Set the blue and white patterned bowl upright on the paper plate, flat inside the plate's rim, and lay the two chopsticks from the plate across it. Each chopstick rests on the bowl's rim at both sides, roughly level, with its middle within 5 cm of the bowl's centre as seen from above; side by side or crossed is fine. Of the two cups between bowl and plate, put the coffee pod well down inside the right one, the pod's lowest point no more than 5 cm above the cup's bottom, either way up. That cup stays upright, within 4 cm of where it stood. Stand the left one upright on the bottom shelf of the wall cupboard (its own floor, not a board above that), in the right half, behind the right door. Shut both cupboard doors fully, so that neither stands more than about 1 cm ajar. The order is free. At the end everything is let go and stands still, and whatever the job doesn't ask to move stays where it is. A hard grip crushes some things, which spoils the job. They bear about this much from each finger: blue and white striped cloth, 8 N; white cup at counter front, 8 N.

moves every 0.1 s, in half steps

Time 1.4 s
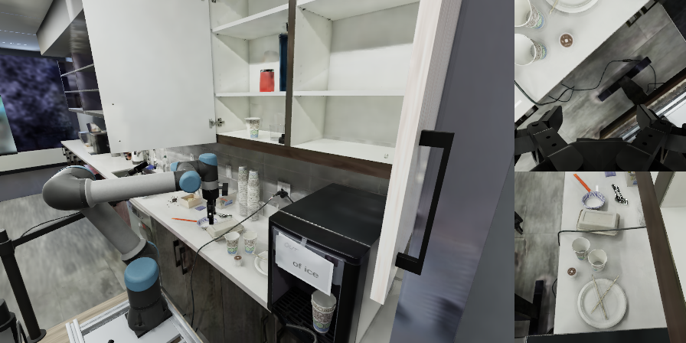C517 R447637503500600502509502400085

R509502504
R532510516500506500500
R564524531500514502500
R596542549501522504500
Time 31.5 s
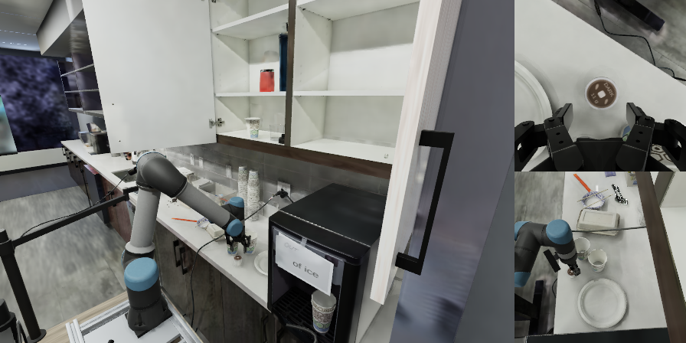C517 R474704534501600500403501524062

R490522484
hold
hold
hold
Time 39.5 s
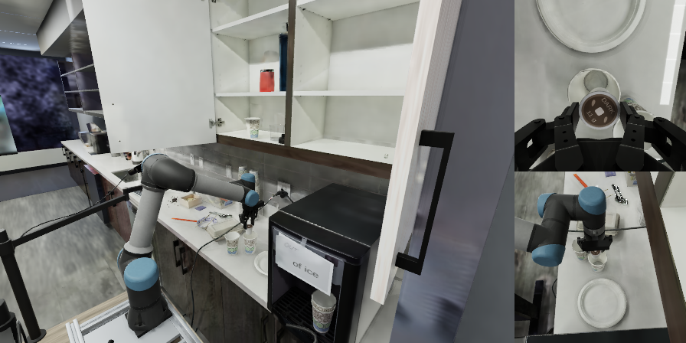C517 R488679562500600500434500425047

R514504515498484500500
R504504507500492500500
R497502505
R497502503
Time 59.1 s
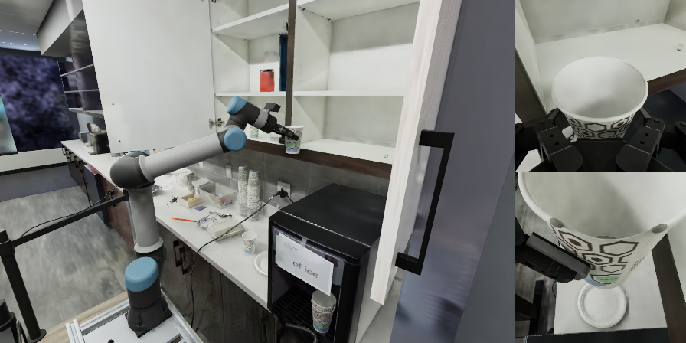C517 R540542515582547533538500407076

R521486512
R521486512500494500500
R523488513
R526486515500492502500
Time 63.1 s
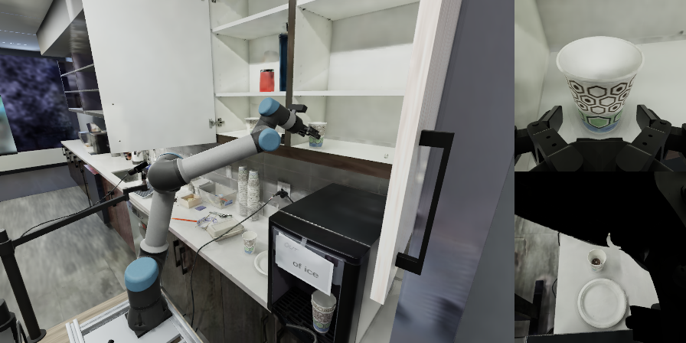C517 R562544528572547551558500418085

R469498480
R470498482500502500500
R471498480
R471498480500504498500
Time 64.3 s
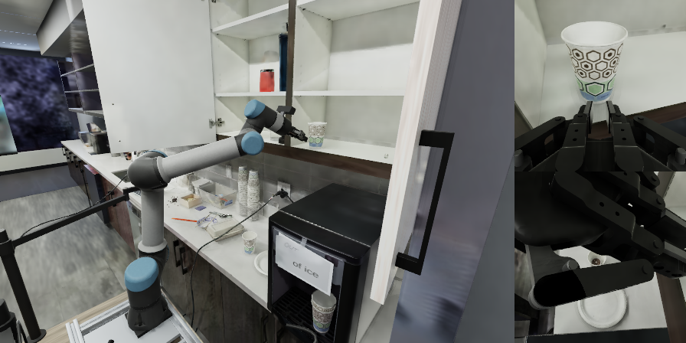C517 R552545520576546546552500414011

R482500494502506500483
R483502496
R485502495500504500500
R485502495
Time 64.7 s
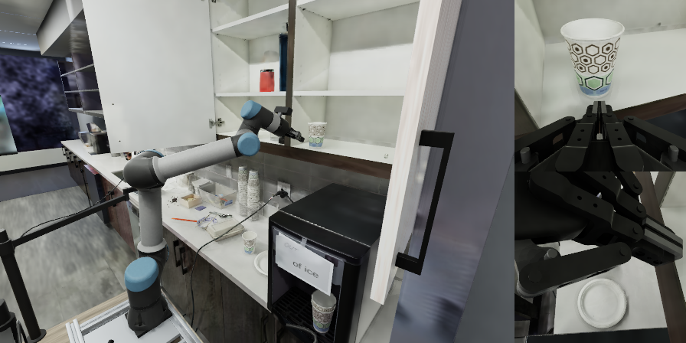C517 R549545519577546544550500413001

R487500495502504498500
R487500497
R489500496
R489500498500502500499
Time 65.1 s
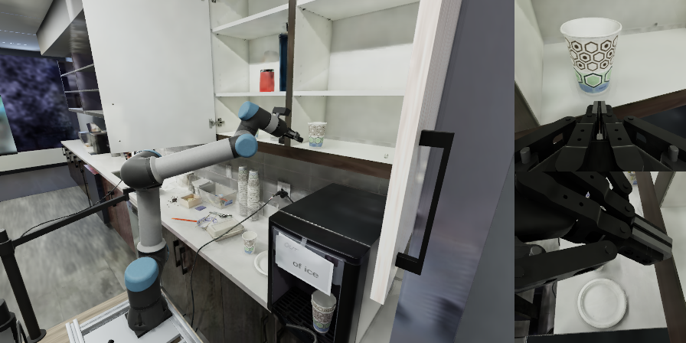C517 R548546518578545543548500412001

R491500496
R491500498
R491500498500502500499
R491500498
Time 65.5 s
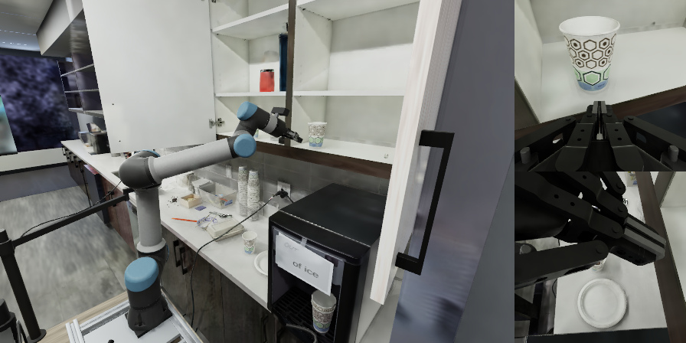C517 R547546517579545542547500412001

R491500498
R492500500500502498499
R492500500
R492500500
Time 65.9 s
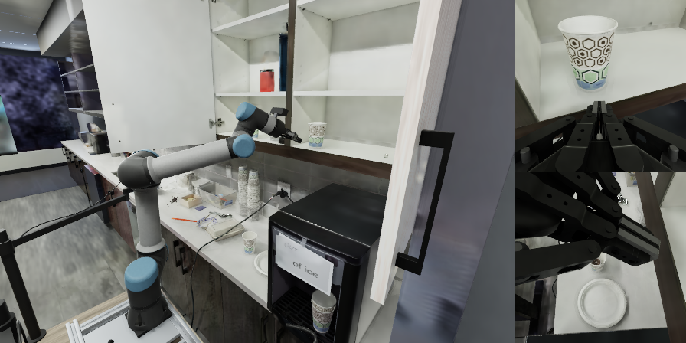C517 R546546517580544541546500411001

R490500500
R492500500502502500499
R491500498
R491500498
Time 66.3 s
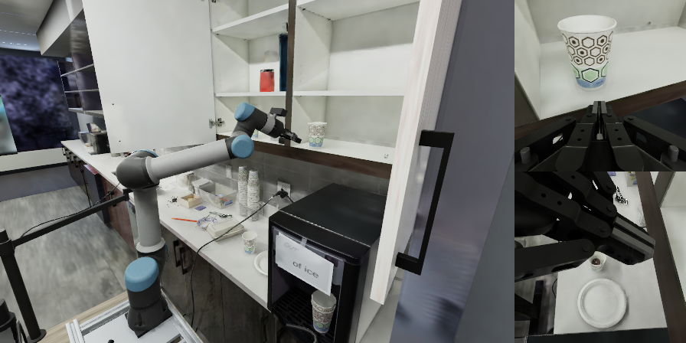C517 R545546516580544540545500411001

R492500500
R496500501
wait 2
R507502492500502498499
R530508467501508496499
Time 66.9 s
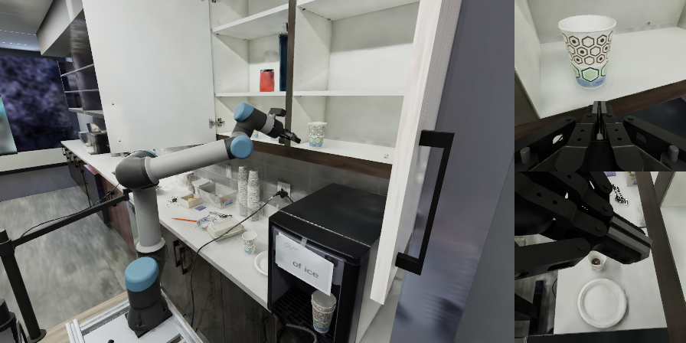C517 R546546515581543540544500410001

R562516429505514493499
R594528386508520490499
R614538344507526486499
R624548305508532482499
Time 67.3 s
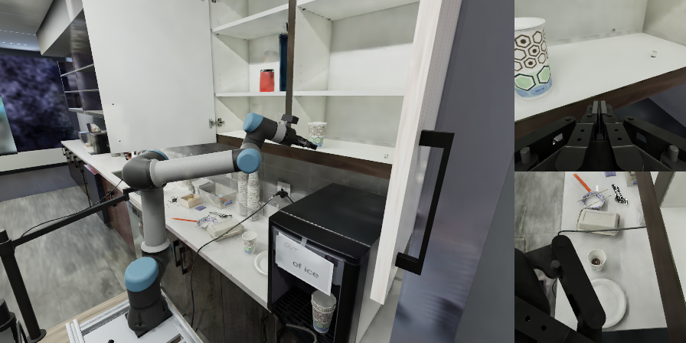C517 R562550493589535530532501405001

R620556271508534480499
R606564242508536478499
R585570220506538478499
R557574207503540477499
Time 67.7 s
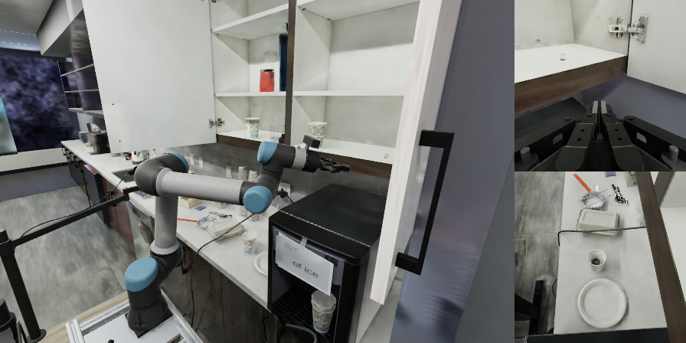C517 R580561446598520509509502400001

R528574205501538477499
R499574212499536478499
R474572229498534480499
R456570258498532482499
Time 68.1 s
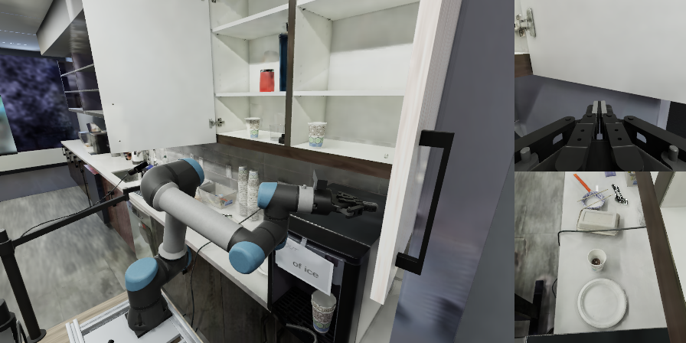C517 R579572395599506486486501401001

R447562293497528484499
R445554332497522486499
R455542375496516491499
R469530425499510494499
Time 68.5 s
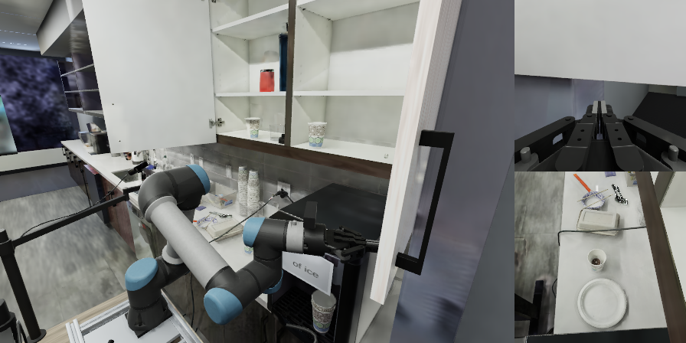C517 R569580366596497473473500404001

R488518466
R498510490
R503508495
R502506498
R502506498
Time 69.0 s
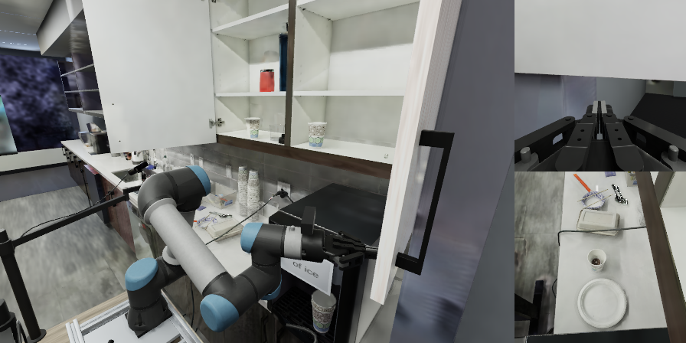C517 R568581364596496472472500404001

R502506498
R502504498
hold
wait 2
R506496490495500485499
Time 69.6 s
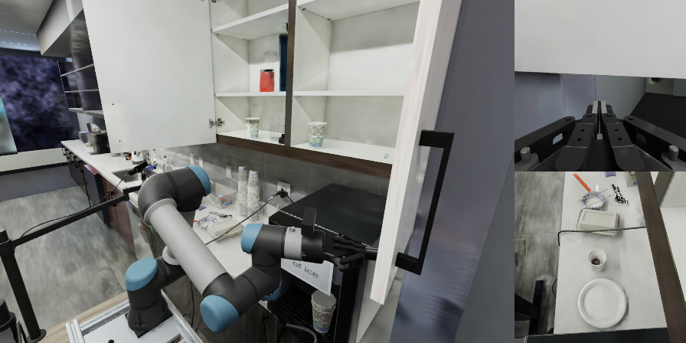C517 R568582363596495472472500404001

R512490481491500469499
R517488474489500457499
R517488476489500457499
R517490476487498458499
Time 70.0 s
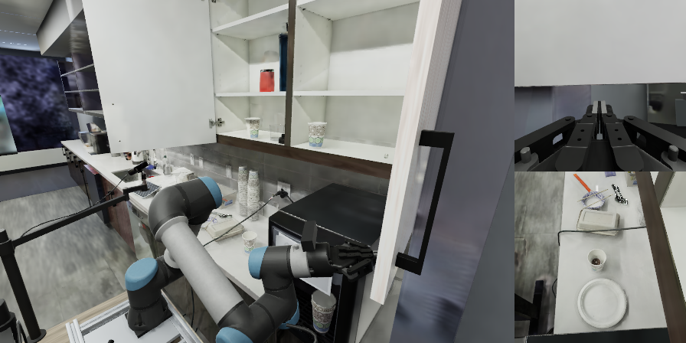C517 R571580359591470473472501404001

R518490478487498458499
R518490478489498457499
R516488478489500457499
R516488480489498457499
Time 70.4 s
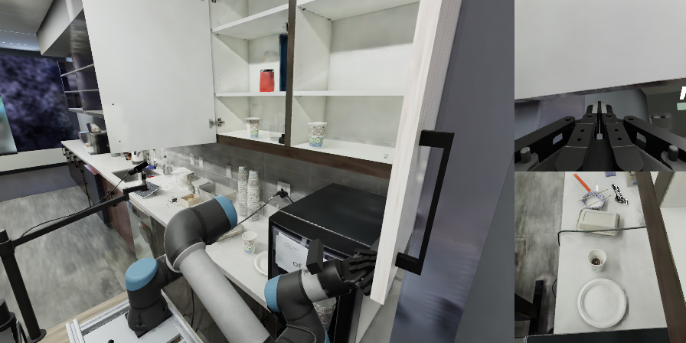C517 R574577354580444477473500404001

R519490482487498458499
R519490484489498459499
R519490484490498461499
R516482488492498471499
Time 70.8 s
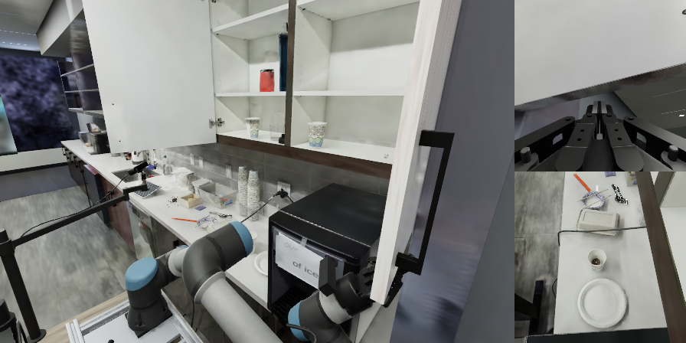C517 R577575350563424482473500404001

R517478494494498483499
R515474501499500494499
R515474503
R506482507
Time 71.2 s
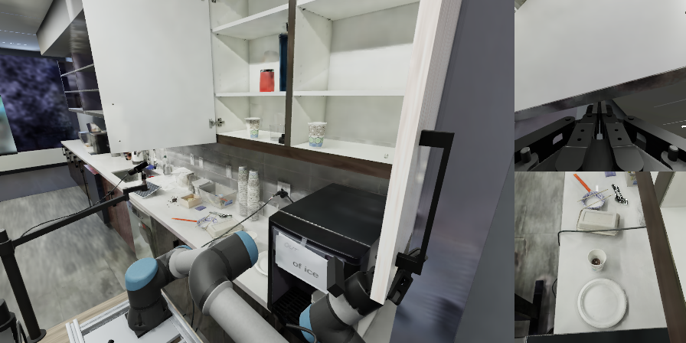C517 R579570349559421483473500404001

R496492511
R491500514
R491496514
R491492514
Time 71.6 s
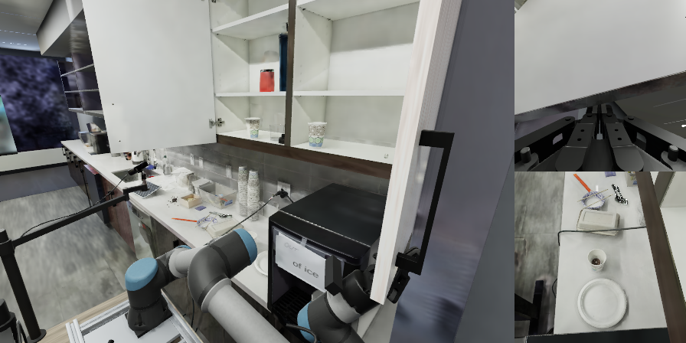C517 R578571350559421483473501404001

R491492516498498498499
R492492518
R492492518497498497499
R490490521499498494499
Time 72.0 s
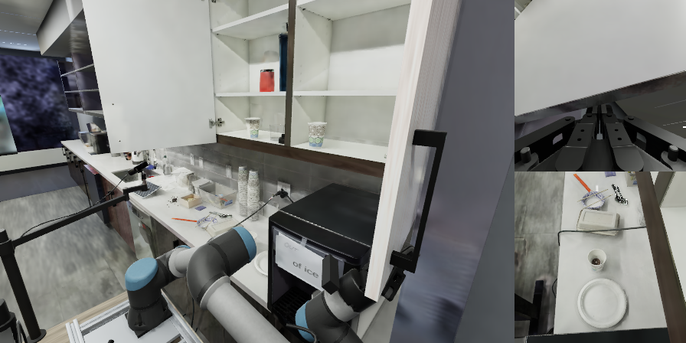C517 R576571351559421484474500403001

R489490525499496494499
R486490532499496494499
R485490536497496495499
R484490538496494493499
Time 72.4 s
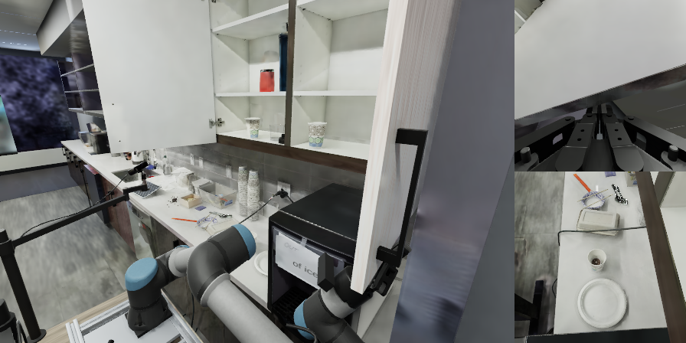C517 R574571355556419486476500403001

R484490540496494493499
R482490541498494492499
R487488534499496494499
R487488534499494496499
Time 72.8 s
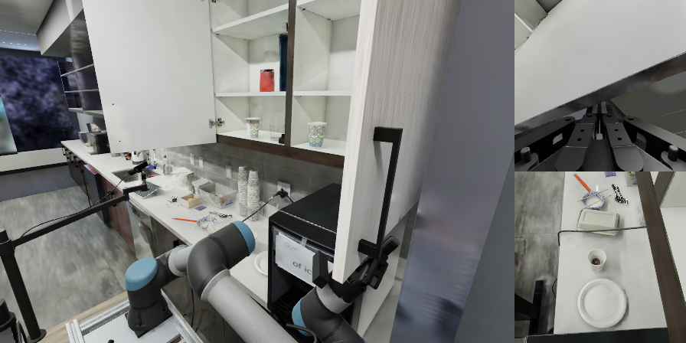C517 R571571360554416488479501402001

R487490536499494496499
R485490542499492496499
R487490544497494495499
R487490542497492495499
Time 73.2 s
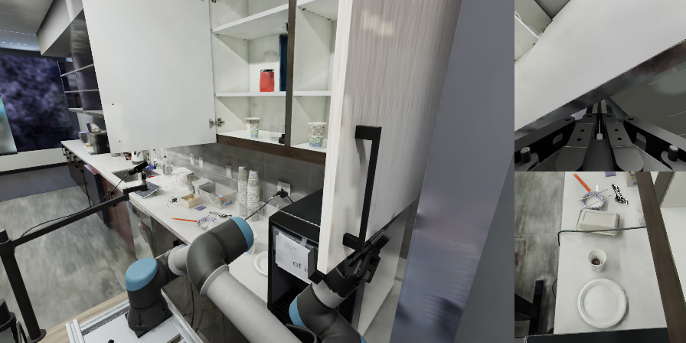C517 R569571365552415490482501402001

R487490542497494495499
R485490542499492494499
R486490540499494496499
R488490539499492496499
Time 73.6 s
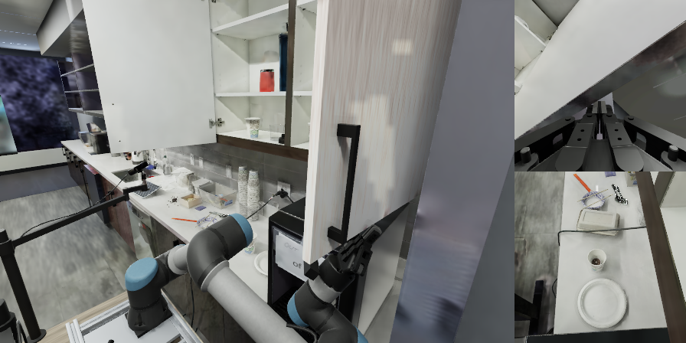C517 R567571371550414492486501401001

R488490539499492496499
R489490543497490497499
R489490543497490497499
R489490545497490497499
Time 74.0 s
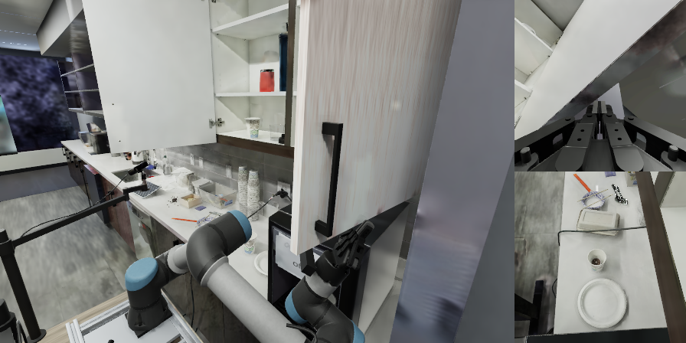C517 R565570376549413495491500400001

R489490545499492496499
R489490545499492496499
R490490539499492496499
R490490539499490496499
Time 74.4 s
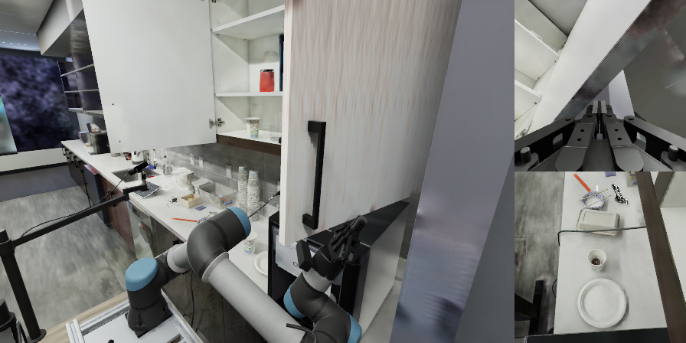C517 R564570382548412497495501400001

R490492541500490498499
R491492545498490498499
R491490545498490498499
R491490545498488498499
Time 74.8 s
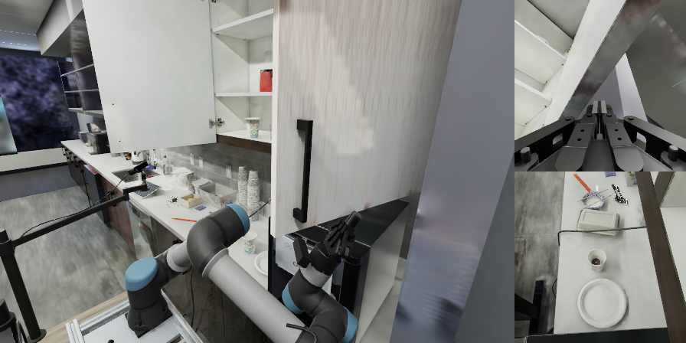C517 R563570388548412500501500400001

R491490545500488500499
R491492545500488500499
R492492541500490498499
R492492541498490498499
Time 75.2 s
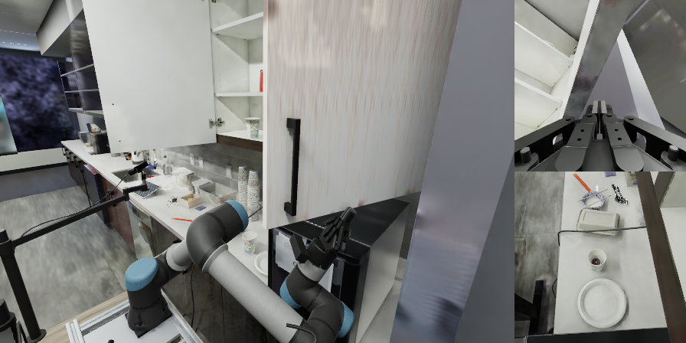C517 R562570393548412503507501400001

R494490540498490500499
R493490544498488502499
R493492544498486502499
R493492544498486502499
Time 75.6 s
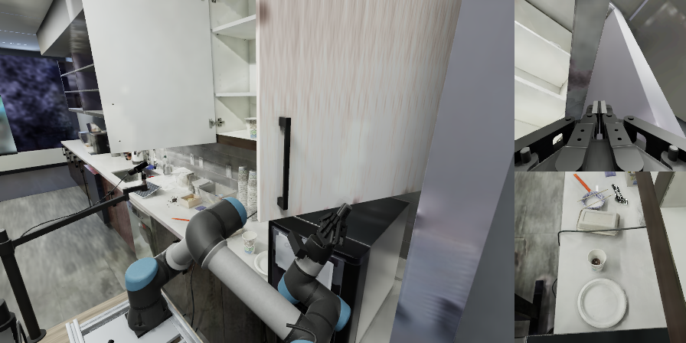C517 R561570399549413506514501401001

R493492544498488502499
R493492544498488502499
R493492542498488500499
R495492542498488502499
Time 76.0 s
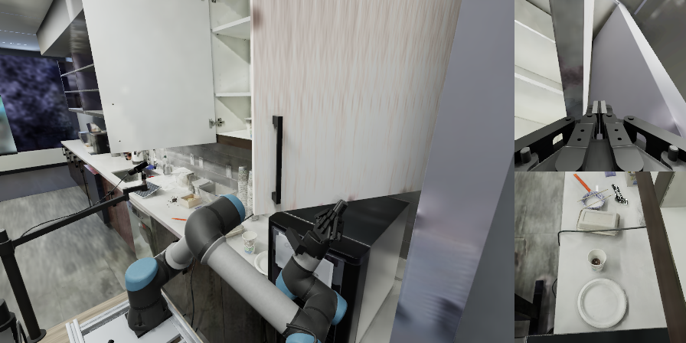C517 R560570405550414510521501402001

R495492542497486503499
R493490544497486505499
R493490544497484505499
R493492544497486505499
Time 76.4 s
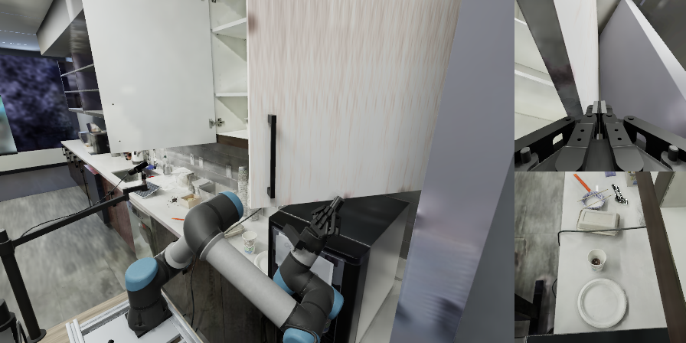C517 R560570411552416515529501404001

R492492541497486505499
R492492541497486505499
R493492542495484507499
R495492544496484509499
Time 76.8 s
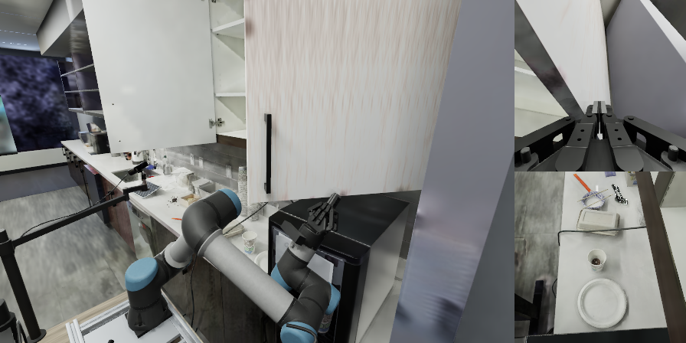C517 R559570417554418521537501407001

R495492542494486510499
R494492540494488510499
R492492541494490510499
R492492541494490511499
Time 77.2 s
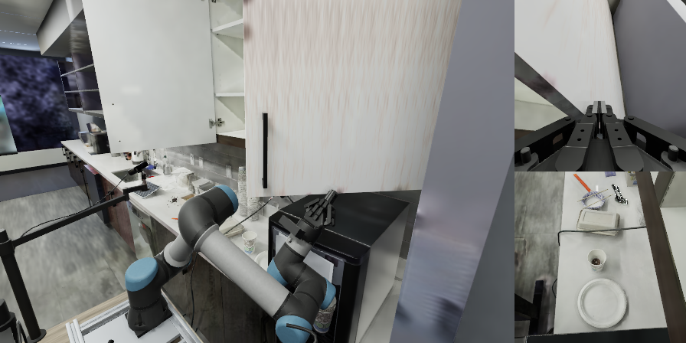C517 R559570423558423528544501410001

R492492541492492512499
R493492542492492512499
R492492539494492510499
R492492539492492512499
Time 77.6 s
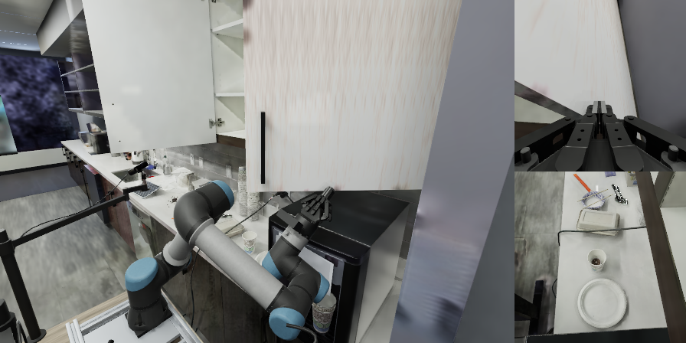C517 R558570429562429533548501412001

R492492539491494514499
R493492542489494517499
R494492538491496514499
R496492538491496514499
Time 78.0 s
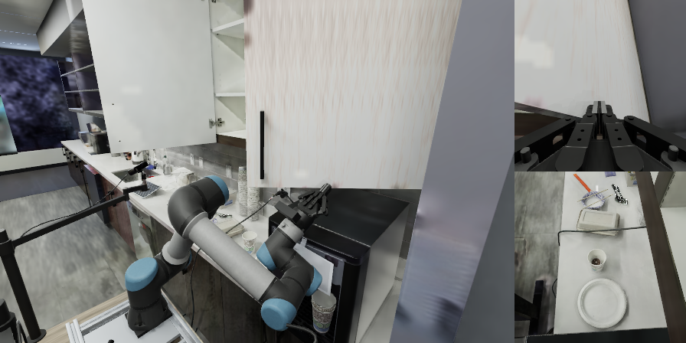C517 R558569435568437539551501414001

R496492538491496514499
R497492542489496515499
R497492542488496513499
R497492542488498513499
